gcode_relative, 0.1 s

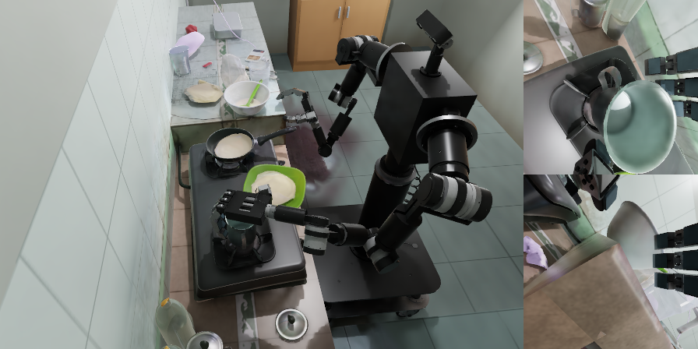R 335 -473 231, 93 -1 -37, -10 96 -28, 87, tips -112 -49 141, -140 -149 138, -114 -169 138, -89 -188 130. L 576 237 294, -11 1 -99, 97 22 -10, 70, tips -104 41 145, -144 153 124, -109 162 127, -73 167 128. Camera 599 1029 1310, -7 -70 -71, -99 10 0

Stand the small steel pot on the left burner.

T1 G91 G1 X-0.2 Y-0.7 Z0.4 A0.0 B-0.2 C0.0 S87.3
T2 G91 G1 X-0.2 Y0.2 Z-3.6 A0.1 B0.2 C0.0 S68.4
